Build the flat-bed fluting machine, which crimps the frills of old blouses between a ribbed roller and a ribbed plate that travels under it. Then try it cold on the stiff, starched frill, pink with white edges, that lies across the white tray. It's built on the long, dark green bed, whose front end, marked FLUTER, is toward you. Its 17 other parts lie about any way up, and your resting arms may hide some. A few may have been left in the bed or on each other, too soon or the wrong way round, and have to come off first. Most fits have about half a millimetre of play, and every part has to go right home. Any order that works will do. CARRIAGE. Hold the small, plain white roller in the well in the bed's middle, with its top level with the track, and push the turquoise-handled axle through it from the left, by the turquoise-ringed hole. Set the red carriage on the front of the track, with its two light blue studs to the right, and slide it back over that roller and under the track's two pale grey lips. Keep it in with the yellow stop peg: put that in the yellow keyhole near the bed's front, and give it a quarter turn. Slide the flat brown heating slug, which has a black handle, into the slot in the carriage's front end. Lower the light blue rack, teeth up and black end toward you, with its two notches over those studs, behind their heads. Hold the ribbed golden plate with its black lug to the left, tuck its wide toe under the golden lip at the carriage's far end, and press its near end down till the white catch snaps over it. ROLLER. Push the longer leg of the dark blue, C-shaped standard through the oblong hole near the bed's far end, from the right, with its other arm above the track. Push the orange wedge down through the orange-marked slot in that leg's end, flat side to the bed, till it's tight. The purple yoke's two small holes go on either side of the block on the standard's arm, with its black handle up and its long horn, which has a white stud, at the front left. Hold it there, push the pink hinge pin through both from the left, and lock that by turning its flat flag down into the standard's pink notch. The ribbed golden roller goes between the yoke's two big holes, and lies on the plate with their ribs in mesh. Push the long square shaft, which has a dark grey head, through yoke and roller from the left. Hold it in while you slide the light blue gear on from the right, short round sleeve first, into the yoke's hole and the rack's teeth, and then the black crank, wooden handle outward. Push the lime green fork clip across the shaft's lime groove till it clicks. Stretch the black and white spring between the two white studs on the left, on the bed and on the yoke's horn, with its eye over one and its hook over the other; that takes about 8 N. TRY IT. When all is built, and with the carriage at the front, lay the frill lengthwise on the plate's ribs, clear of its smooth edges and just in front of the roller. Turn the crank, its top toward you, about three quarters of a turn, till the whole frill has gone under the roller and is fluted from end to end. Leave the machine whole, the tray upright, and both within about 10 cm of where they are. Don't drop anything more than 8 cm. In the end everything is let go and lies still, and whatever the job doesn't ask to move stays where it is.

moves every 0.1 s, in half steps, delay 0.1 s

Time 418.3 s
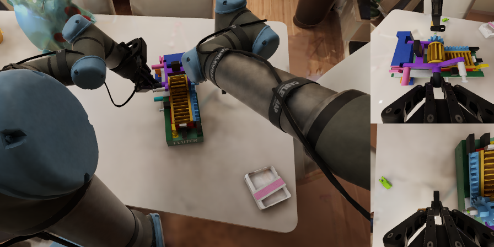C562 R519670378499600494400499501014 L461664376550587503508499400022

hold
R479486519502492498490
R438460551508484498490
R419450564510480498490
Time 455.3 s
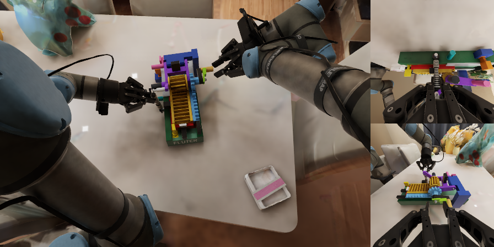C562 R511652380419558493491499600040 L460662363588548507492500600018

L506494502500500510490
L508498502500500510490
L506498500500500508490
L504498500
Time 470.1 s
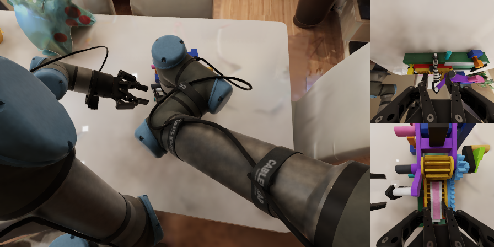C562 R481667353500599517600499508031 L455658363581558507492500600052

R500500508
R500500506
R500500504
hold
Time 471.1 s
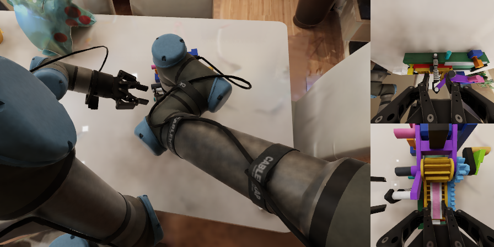C562 R481668355500599517600499508034 L455658363581558507492500600052

R500500500500500500507
R500488498
R500476496
R498466494
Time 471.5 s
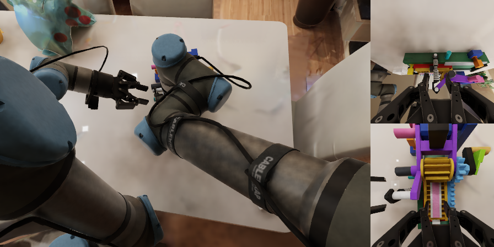C562 R481667355500599517600499508044 L455658363581558507492500600052

R498470496
R498472496
R498470496
R498462494
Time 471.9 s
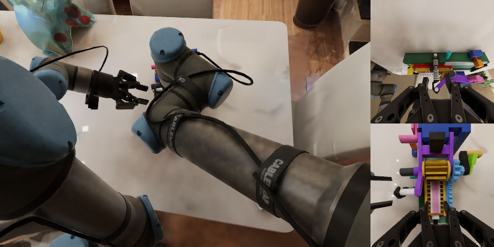C562 R481662354500599517600499508044 L455658363581558507492500600052

R498470496
R500482498
R498494500
R500496500
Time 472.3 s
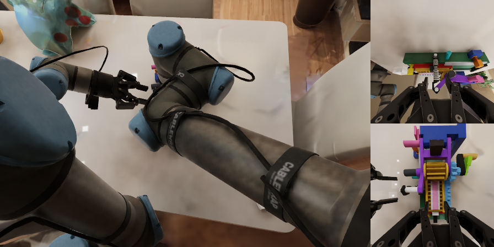C562 R481658353500599517600499508044 L455658363581558507492500600052

R500496500
R500496500
hold
hold
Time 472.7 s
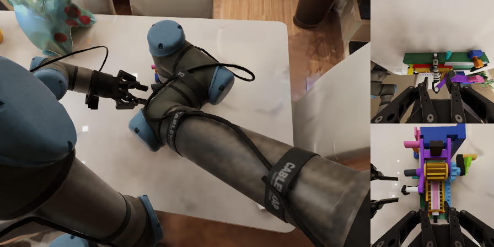C562 R481658353500599517600499508044 L455658363581558507492500600052

hold
R502496502498496500500
R508490510494488502500
R515478521490476506500
R523470531488466509500
R528462535485460513500
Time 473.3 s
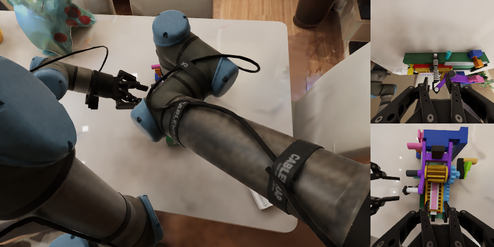C562 R483655356496599513598501518044 L455658363581558507492500600052

R530458537487458515500
R530456535489462518500
R527464529493468516500
R519476519496480510500
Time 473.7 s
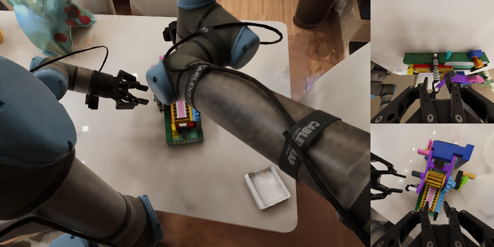C562 R487648361486599504592511539044 L455658363581558507492500600052

R510492508498490504500
hold
R500504502
R500504502
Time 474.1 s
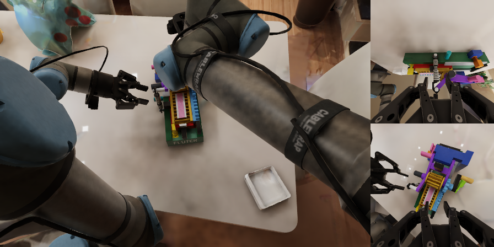C562 R489644364481598501587516546044 L455658363581558507492500600052

R500504502
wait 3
R500502502500498502500
R504504506500492504500
R507506512500484510500
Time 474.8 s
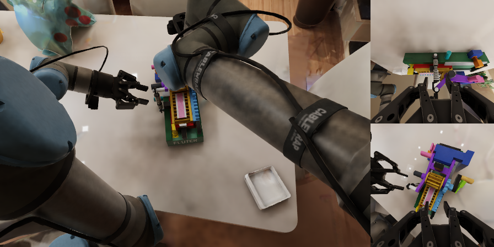C562 R490645364481598501587517547044 L455658363581558507492500600052

R513508519497476514500
R517508525499468520500
R523508531501462522500
R527508533503460526500
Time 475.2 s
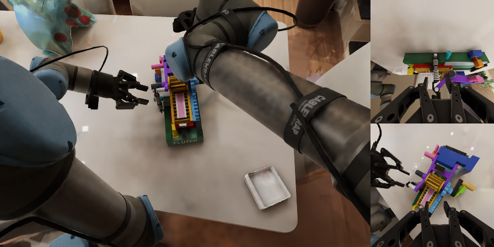C562 R491646367474596497579523557044 L455658363581558507492500600052

R528504539507458530500
R532504539509458532500
R534500544514458535500
R536498542515462533500
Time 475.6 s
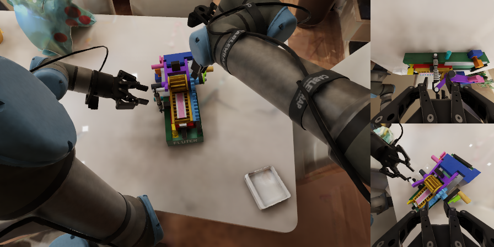C562 R497647373458590491556533576044 L455658363581558507492500600052

R536496540519466531500
R534494536517470529500
R529494529517476525500
R523494523513482519500
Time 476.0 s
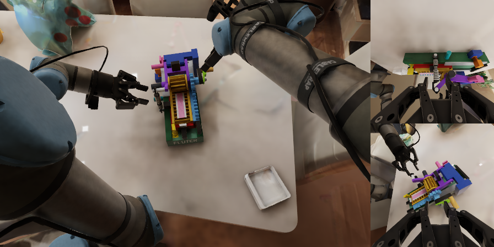C562 R504646381442581489528533590044 L455658363581558507492500600052

R515498515510490510500
R508498506504496504500
hold
hold
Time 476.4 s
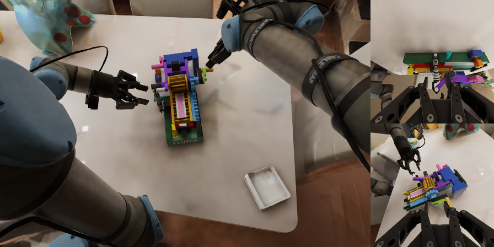C562 R506646383437577489520530593044 L455658363581558507492500600052

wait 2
R502506506504496504500
R509522518513486515500
R519544533525476527500
R530562541534470538500
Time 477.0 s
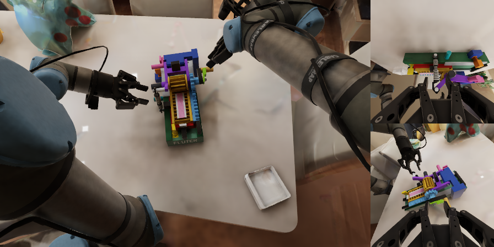C562 R507647384435576489517528595044 L455658363581558507492500600052

R538566542540470540500
R541558534540474536500
R529538521529482523500
R514520509514492511500
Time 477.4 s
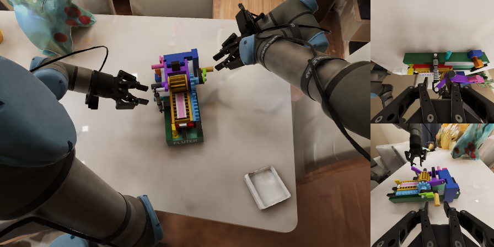C562 R513657392421561492495506600044 L455658363581558507492500600052

R504508502
hold
hold
hold
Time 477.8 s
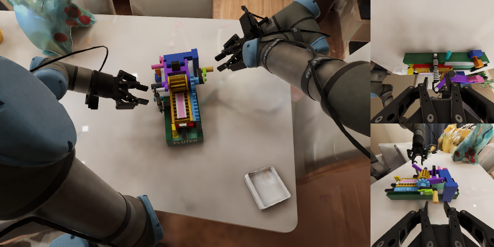C562 R514659393418557493491500600044 L455658363581558507492500600052

hold
R494506500
R488510499
R484512497
R484512497
R488510497
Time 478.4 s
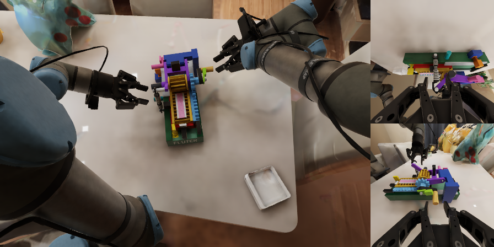C562 R513660393418557493491499600044 L455658363581558507492500600052

R488508499
R490508498
R488508499
R490508498
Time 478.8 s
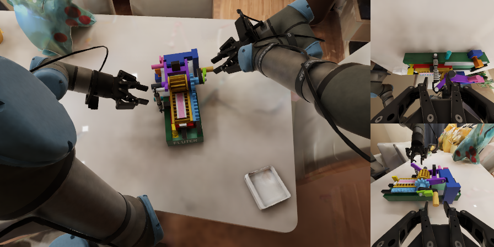C562 R511662393418557493491500600044 L455658363581558507492500600052

R490508500
R492506500
R494506500
R494504500
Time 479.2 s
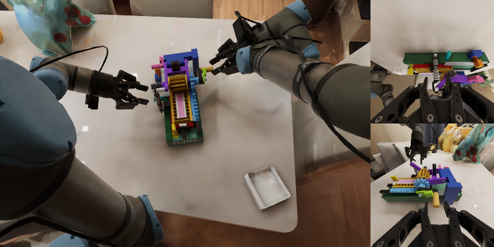C562 R509663392418557493491500600044 L455658363581558507492500600052

R494504500
R494504498
R494504498
R494504498
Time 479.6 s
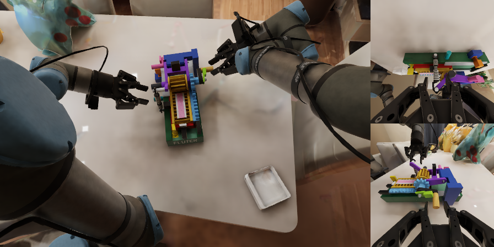C562 R509663392418557493491500600044 L455658363581558507492500600052

R494504500
R494506500
R494506500
R494504500
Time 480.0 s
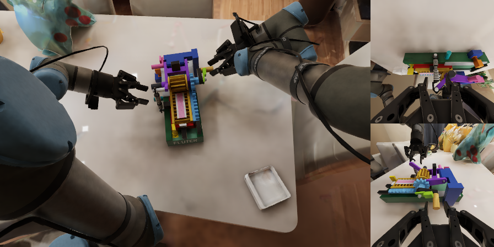C562 R508664392418557493491500600044 L455658363581558507492500600052

R494504500
R494504500
R494504500
R496502498
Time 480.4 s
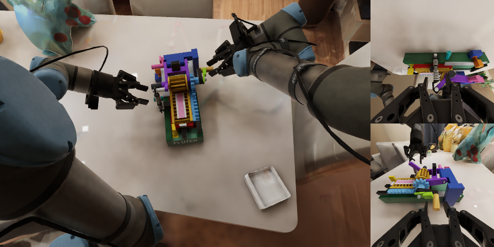C562 R507665392418557493491500600044 L455658363581558507492500600052

R498502498
R500502498500500500460
R500500500500500500460
R500500500500500500460
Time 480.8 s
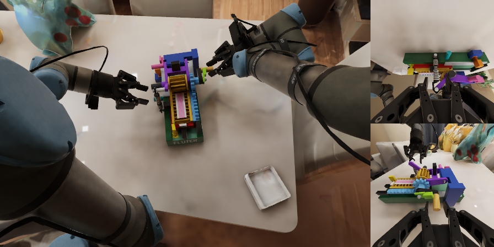C562 R507665392418557493491500600034 L455658363581558507492500600052

R500500500500500500475
R500500500500500500481
R500500500500500500481
R500500500500500500481
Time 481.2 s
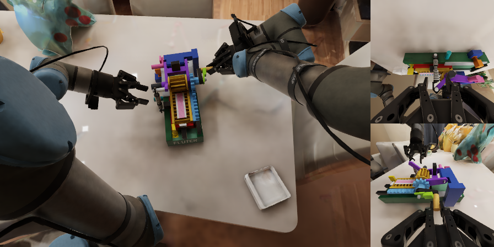C562 R507665392418557493491500600019 L455658363581558507492500600052

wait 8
R500492502
R500484502
R500478500
R500474500
R500474498
R500474496
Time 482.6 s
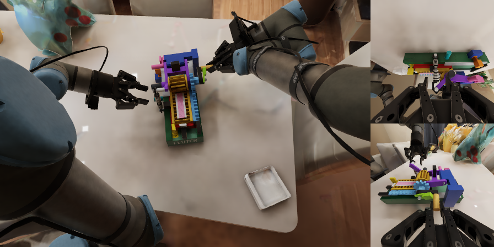C562 R507662392418557493491500600019 L455658363581558507492500600052

R500472494
R500476492
R500476492
R500478490
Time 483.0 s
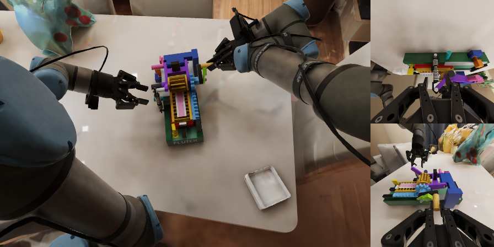C562 R507659391418557493491500600019 L455658363581558507492500600052

R501478488
R501478486
R501480486
R501482484
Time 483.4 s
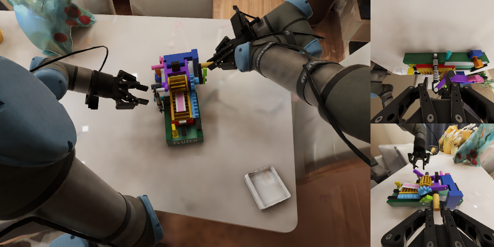C562 R507655389418557493491500600019 L455658363581558507492500600052

R501484484
R501484482
R501486482
R501488480
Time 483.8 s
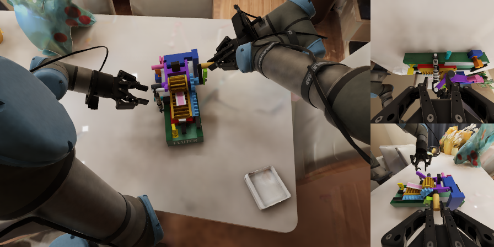C562 R507653387418557493491500600019 L455658363581558507492500600052

R501490480
R501490478
R501492478
R501494478
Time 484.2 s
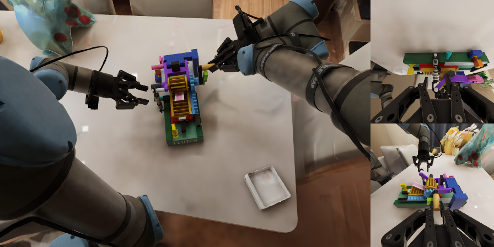C562 R507651383418557493491500600019 L455658363581558507492500600052

R503496478
R503498478
R501500478
R501502478
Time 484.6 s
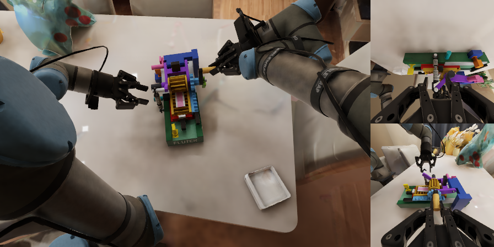C562 R508651379418557493491500600019 L455658363581558507492500600052

R501502484
R501504486
R501504488
R501504484
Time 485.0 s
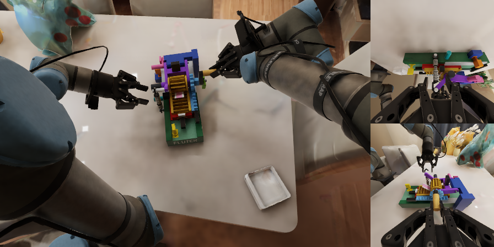C562 R508651377418557493491499600019 L455658363581558507492500600052

R501506486
R501506488
R500506490
R501506488
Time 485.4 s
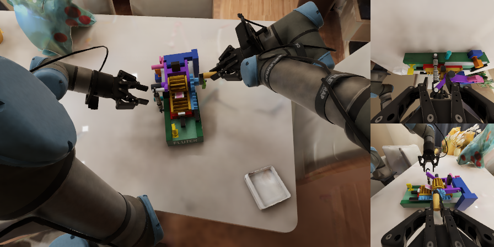C562 R508652375418557493491499600019 L455658363581558507492500600052

R500506490
R500506490
R500506492
R500508492
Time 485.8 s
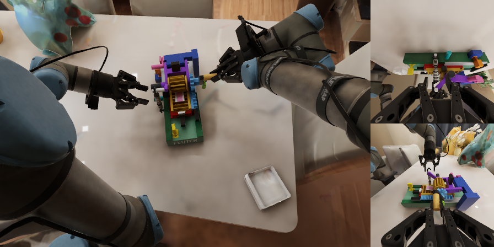C562 R508653373418557493491499600019 L455658363581558507492500600052

R500506494
R500506494
R500506494
R498506494
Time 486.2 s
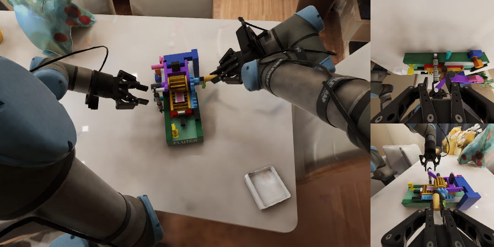C562 R508653372418557493491499600019 L455658363581558507492500600052

R498508494
R498508492
R500508492
R500510492
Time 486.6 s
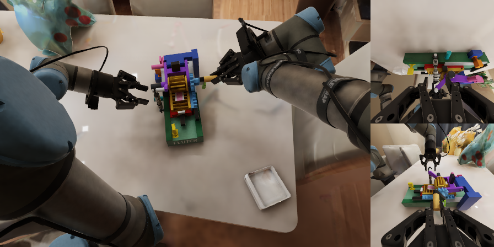C562 R508654372418557494492499600019 L455658363581558507492500600052

R498508494
R498508492
R498508492
R498508494
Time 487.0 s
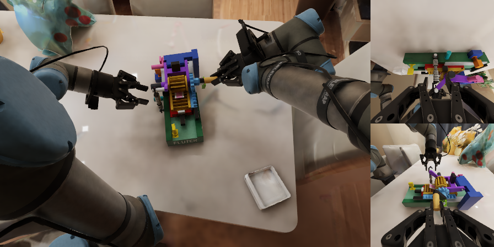C562 R509654371418557494492499600019 L455658363581558507492500600052

R500504498
R500504498
R500504498
R500504498
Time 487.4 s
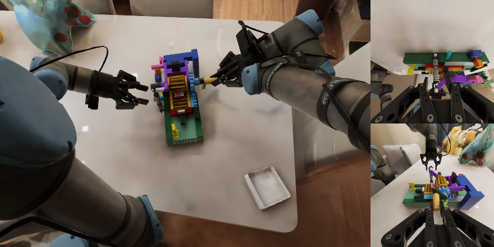C562 R509655371418557493492499600019 L455658363581558507492500600052

R500504498
R500504498
R500504498
R500504498
R500504498
R500504498
R500504498
R500504498
R500510494
R500516490
R501522486
R501524488
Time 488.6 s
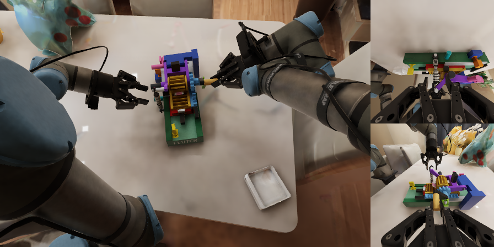C562 R509656370418557493491499600019 L455658363581558507492500600052

R500524490
R500526490
R500526492
R500528492
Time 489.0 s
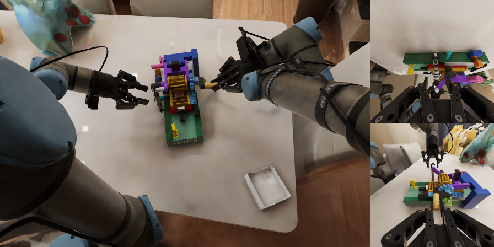C562 R509659368418557493491499600019 L455658363581558507492500600052

R500526496
R500526496
R500526500
R500526500
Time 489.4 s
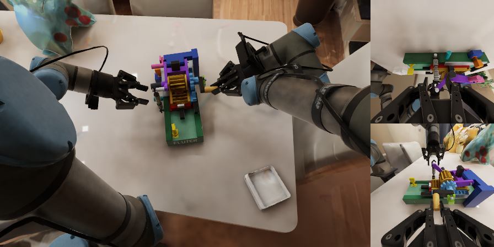C562 R509663367418557493491499600019 L455658363581558507492500600052

R500526504
R500524504
R500524508
R500520508
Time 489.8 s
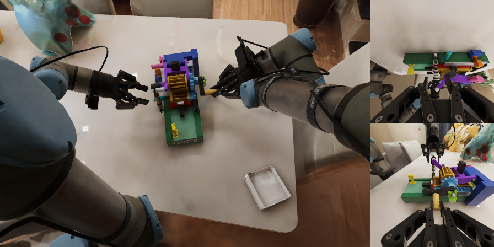C562 R509667368418557493491500600019 L455658363581558507492500600052

R499520512
R499518512
R499518514
R499516514
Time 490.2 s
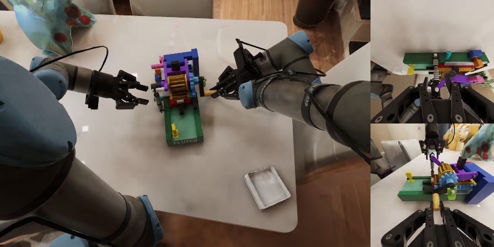C562 R508671369418557493491500600019 L455658363581558507492500600052

R499514516
R499512518
R499512520
R499510518
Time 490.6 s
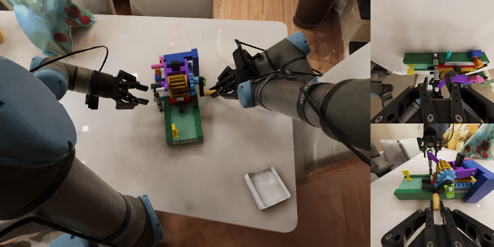C562 R508673372418557493491500600019 L455658363581558507492500600052

R499506512
R499504512
R499504514
R499504516
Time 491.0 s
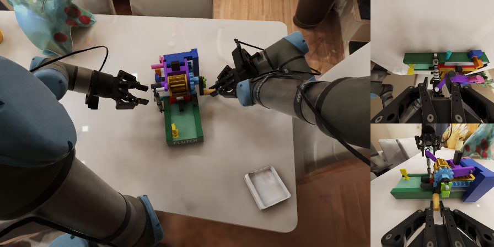C562 R508675374418557493491500600019 L455658363581558507492500600052

R499502512
R499502512
R499502512
R499502512
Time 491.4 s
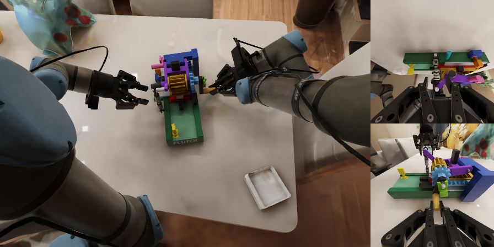C562 R508676376418558493491500600019 L455658363581558507492500600052

R500500510
R500500510
R500498508
R500500508
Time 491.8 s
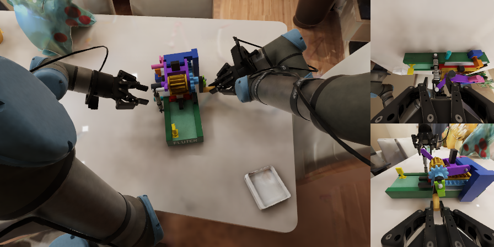C562 R508676378419558493491500600019 L455658363581558507492500600052

R500500506
R500500508
R500498506
R500498506
